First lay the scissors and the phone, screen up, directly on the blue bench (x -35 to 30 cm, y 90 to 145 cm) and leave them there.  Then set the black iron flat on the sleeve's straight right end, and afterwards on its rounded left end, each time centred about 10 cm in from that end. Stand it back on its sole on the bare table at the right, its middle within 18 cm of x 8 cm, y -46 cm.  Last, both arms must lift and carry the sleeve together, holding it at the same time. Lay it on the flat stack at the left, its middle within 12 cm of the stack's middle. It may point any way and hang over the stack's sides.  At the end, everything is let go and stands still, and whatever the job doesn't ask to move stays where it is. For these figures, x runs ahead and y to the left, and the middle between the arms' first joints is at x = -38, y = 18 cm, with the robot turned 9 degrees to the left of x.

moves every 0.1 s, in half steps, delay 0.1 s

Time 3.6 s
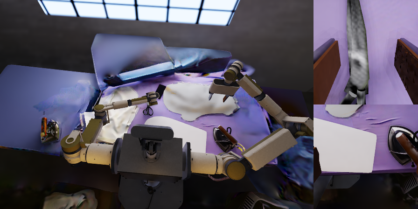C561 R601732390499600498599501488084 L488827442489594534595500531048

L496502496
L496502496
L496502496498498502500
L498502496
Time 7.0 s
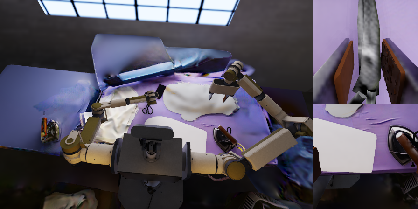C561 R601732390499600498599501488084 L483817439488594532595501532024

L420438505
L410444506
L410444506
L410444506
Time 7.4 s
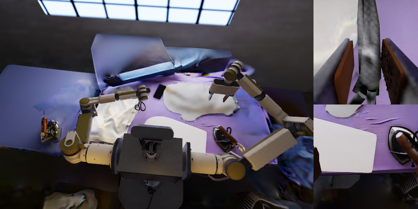C561 R601732390499600498599501488084 L466804440488594532595501532024

L412444506
L410444506
L410442506
L410442504
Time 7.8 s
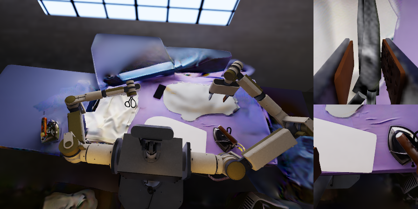C561 R601732390499600498599501488084 L447792440488594532595501531024

L412444504
L412444504
L410444504
L412444504
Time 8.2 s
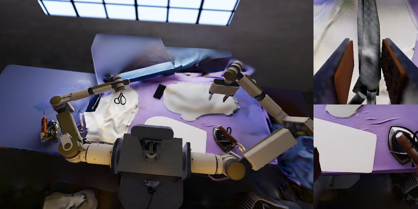C561 R601732390499600498599501488084 L428780441488594532595501531024

L412442504
L424450505
L436460503
L466478501
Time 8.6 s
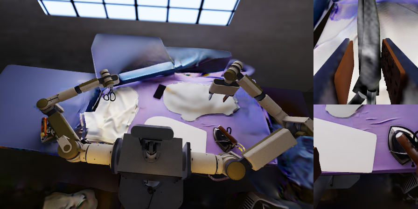C561 R601732390499600498599501488084 L412770441488594532595501532024

L492494501
hold
hold
hold
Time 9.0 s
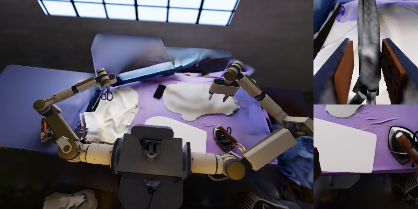C561 R601732390499600498599501488084 L411769441488594532595501532024

L494502503500502500490
L483508510498502498490
L467516517496502496490
L448524527494502497490
L429530532492500497490
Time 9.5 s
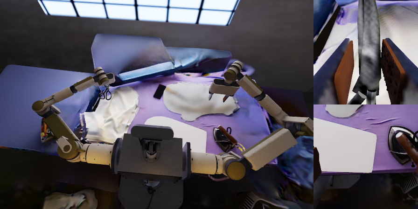C561 R601732390499600498599501488084 L405771445491595530596500529024

L413536534492500495490
L395542535493500493490
L377544535495500492490
L360546528496500494490
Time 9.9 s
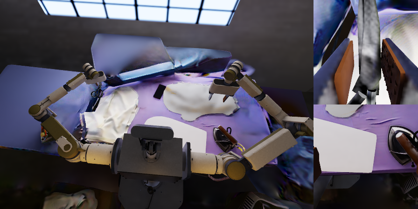C561 R601732390499600498599501488084 L383780453496597526596497527024

L345546523498498496490
L335546514500498496490
L326546503502498498490
L319542494504496500490
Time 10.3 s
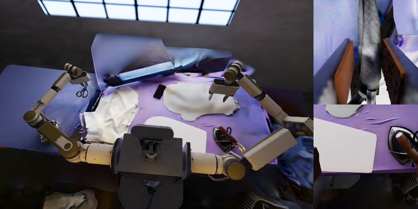C561 R601732390499600498599501488084 L348790457499597526596494526024

L318536482506496503490
L323530471506496505490
L330524462504496506490
L344518459505496508490
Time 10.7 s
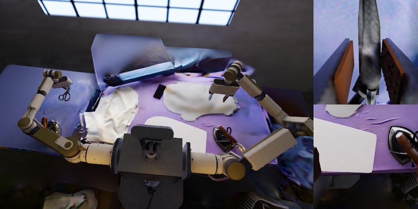C561 R601732390499600498599501488084 L310796452496595530596496527024

L366514457505496508490
L392510461503496508490
L421506469503498506490
L456502480
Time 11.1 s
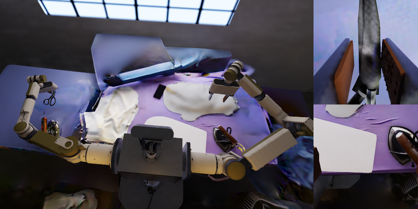C561 R601732390499600498599501488084 L287798445490594533596500528024

L483500491
hold
hold
hold
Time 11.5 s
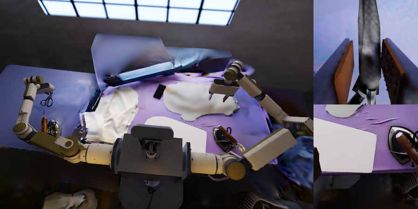C561 R601732390499600498599501488084 L284798444490594533596500529024

hold
L501544506
L503640512
L504708500
L502676482
L503578484
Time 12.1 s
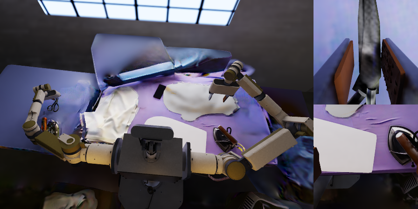C561 R601732390499600498599501488084 L285832444490594533596500529024

L502516496
hold
hold
hold
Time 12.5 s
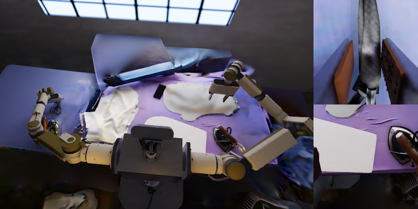C561 R601732390499600498599501488084 L284834443490594533596500529024

L502502502
L502504502
L500504500
hold
L500504500
L500506500
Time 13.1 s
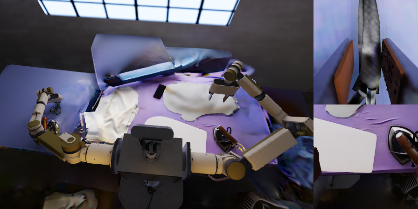C561 R601732390499600498599501488084 L284834443490594533596500529024

L500506500
hold
L502504500
L502506500
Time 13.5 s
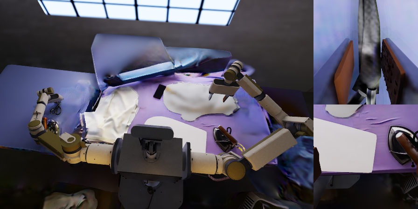C561 R601732390499600498599501488084 L284835443490594533596500529024

L500504500
L500504500
L500504500
L500504500
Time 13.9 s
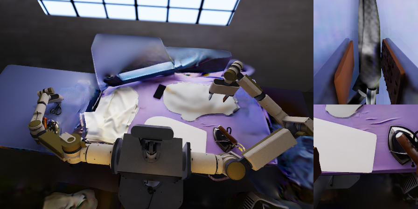C561 R601732390499600498599501488084 L284836443490594533596500529024

L500504500
L500504500
L500504500
L500504500
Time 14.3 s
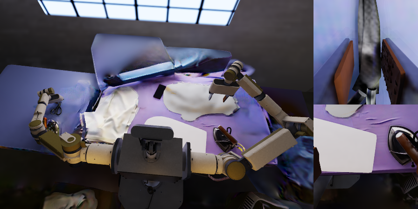C561 R601732390499600498599501488084 L284837443490594533596500529024

L500504500
L500500500
hold
hold
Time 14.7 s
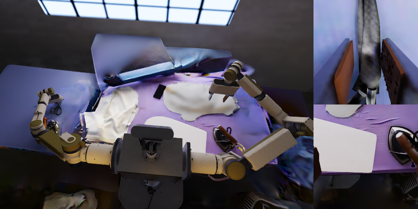C561 R601732390499600498599501488084 L284837443490594533596500529024

hold
L500498500
L500496500
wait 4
L500498500500500500540
L500498500500500500540
L500476500500500500540
L500452500500500500523
L526434504502502500511
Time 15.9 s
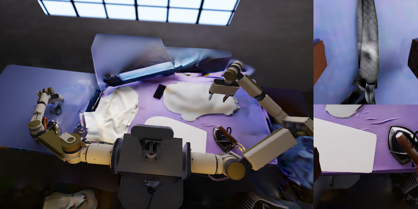C561 R601732390499600498599501488084 L284832443490594533596500529082

L553424506502504500500
L569428506502508500500
L581436509502508502500
L587440509502508502500
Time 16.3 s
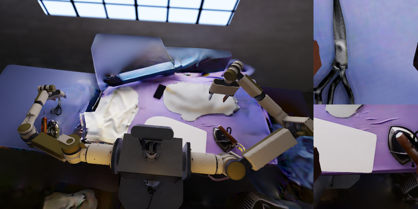C561 R601732390499600498599501488084 L299818445491594534597500525084

L587440509502510500500
L587440509502508500500
L589438510502508500500
L589440510502508500500
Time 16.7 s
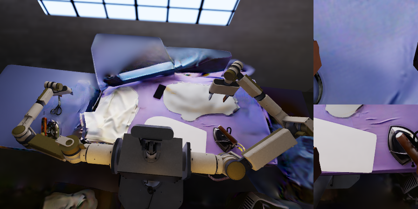C561 R601732390499600498599501488084 L319805446493593535598500519084

L587440511502508500500
L589438510502508500500
L589438510502508500500
L577448509502508500500
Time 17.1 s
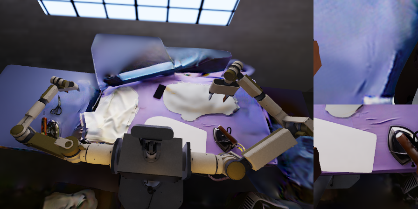C561 R601732390499600498599501488084 L337792448495593536599500515084

L565456510502506500500
L535476505
L510494501
hold
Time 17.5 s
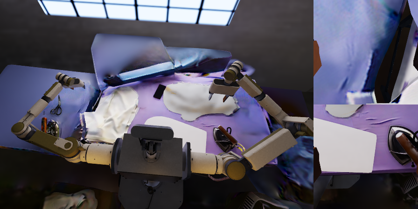C561 R601732390499600498599501488084 L347787449497593537599499511084

hold
hold
L506500505
L524502520500502500500
L549506538500506502500
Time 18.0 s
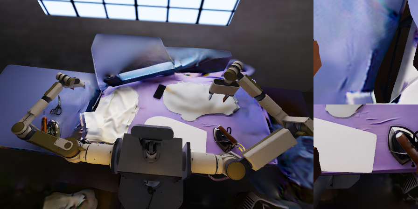C561 R601732390499600498599501488084 L348787451497593537599499511084

L577508552502510502500
L604510563502512502500
L629514571500514502500
L657514573500516502500
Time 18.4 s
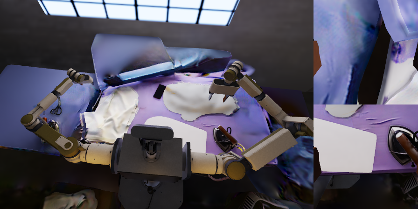C561 R601732390499600498599501488084 L369788464498592539600501503084

L679514571502516502500
L700516563502518500500
L715518550502520500500
L728514535504520500500
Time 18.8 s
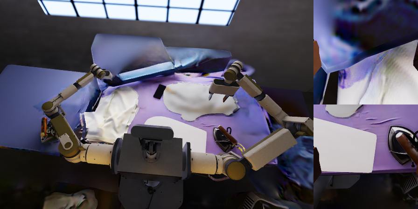C561 R601732390499600498599501488084 L410792478502592540600502491084

L736512518504520500500
L739512500502520500500
L733510482502518498500
L722506469504518498500
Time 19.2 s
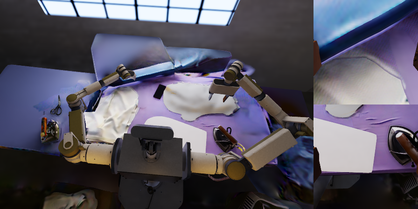C561 R601732390499600498599501488084 L459794480508591542597501478084

L705502458504518498500
L682500450502514498500
L656498448502512498500
L626498453502512498500
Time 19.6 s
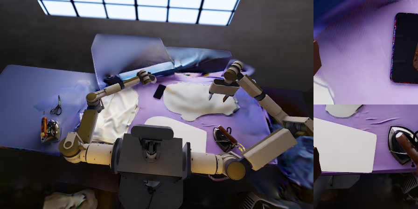C561 R601732390499600498599501488084 L498794470514589543595500467084

L589498464502508498500
L552498477
L519500490
L504502498
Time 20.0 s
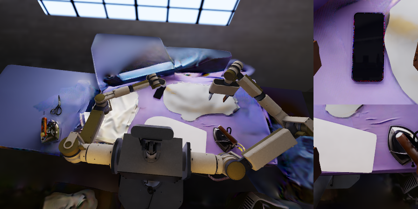C561 R601732390499600498599501488084 L511793465517589543593500464084

hold
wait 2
L504514506
L513548517500502500500
L520590524498504498500
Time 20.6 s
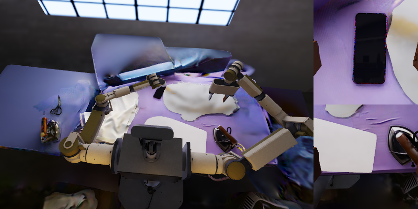C561 R601732390499600498599501488084 L511798468517589543593500464084

L520616524
L511622515500502502500
L504606504
L502568498
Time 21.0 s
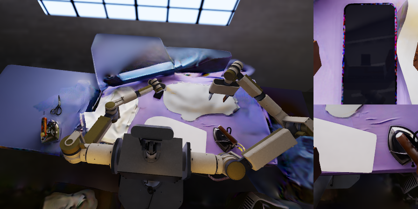C561 R601732390499600498599501488084 L514823472518589542592500462084

L502526496
L502506498
hold
hold
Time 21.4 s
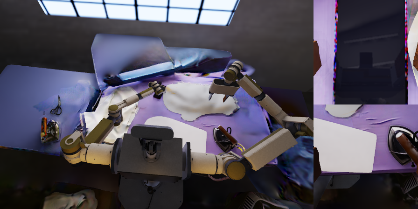C561 R601732390499600498599501488084 L514826472518589542593500462084

hold
L502500498
L504502498500502500500
L502504500
L502504498500502502500
L504504498
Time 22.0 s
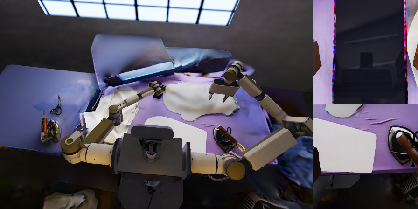C561 R601732390499600498599501488084 L514826472518589542592500461084

L504502498500502500500
L502504498
L500506500
L500504500
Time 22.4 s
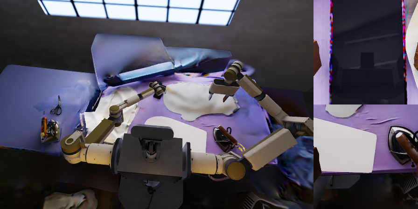C561 R601732390499600498599501488084 L515827471518589542592501460084

L500500500
hold
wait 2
L496496494
L493494487
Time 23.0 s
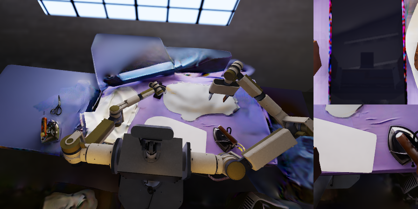C561 R601732390499600498599501488084 L515827471518589542592501460084

L491494487
L491496489
L491500489
L493502489
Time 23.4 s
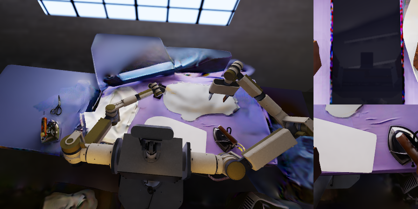C561 R601732390499600498599501488084 L513826468518589542592500460084

L493502491
L495502492
L495500492
L495500492
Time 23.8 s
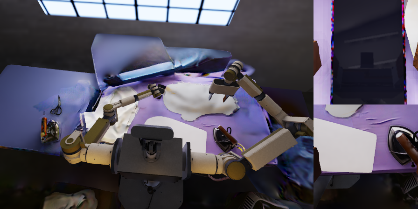C561 R601732390499600498599501488084 L512826466518589542592500460084

L496500494
L496500494
L496502494
L498502496
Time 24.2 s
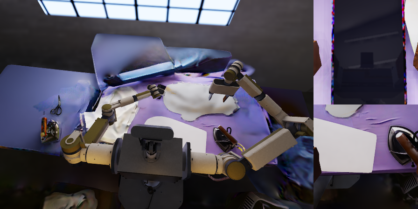C561 R601732390499600498599501488084 L511826465518589542592500460084

L498500496
L498500496
L498500496
L498500496
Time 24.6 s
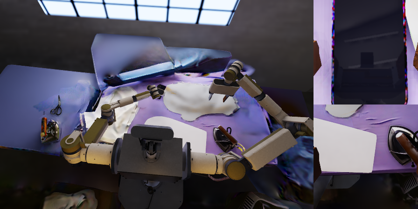C561 R601732390499600498599501488084 L511826464518589542592500460084

L498500496
L498500496
L498500496
L498500496
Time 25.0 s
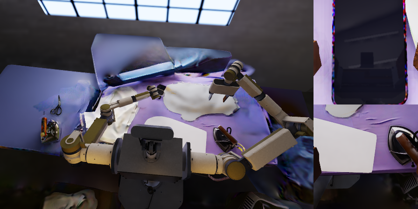C561 R601732390499600498599501488084 L510826463518589542592500460084

L496502496
L496502496
hold
hold
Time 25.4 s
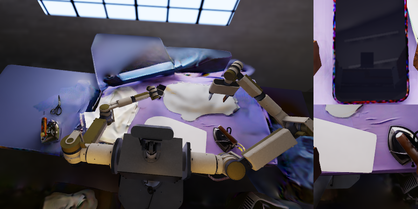C561 R601732390499600498599501488084 L510827462518589542592500460084

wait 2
L502500498
L502504498
L502504500500498498500
L502504500
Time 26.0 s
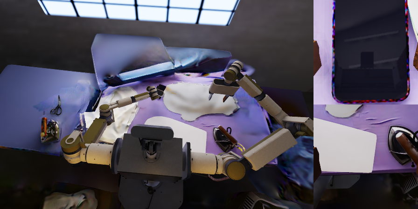C561 R601732390499600498599501488084 L510827462518589542592500461084

L500504500
L500504498
L500504500
L500504500
